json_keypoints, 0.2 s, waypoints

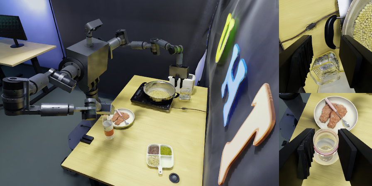R 235 -328 240, -16 60 -78, 96 27 1, 28. L 608 179 222, 11 -8 -99, -96 24 -12, 34. Camera 705 -1009 939, -28 78 -56, 94 34 0
{"right": {"points": [254.8, -400.3, 333.8, 211.9, -334.4, 240.1, 258.2, -321.3, 240.4]}, "left": {"points": [595.0, 188.6, 341.2, 581.8, 185.9, 218.9, 633.5, 172.8, 225.5]}}

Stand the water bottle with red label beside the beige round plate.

{"right": {"points": [254.5, -400.1, 329.9, 212.7, -333.8, 236.2, 256.9, -321.7, 236.2]}, "left": {"points": [595.0, 188.6, 341.1, 582.4, 185.8, 218.9, 632.9, 173.1, 225.3]}}
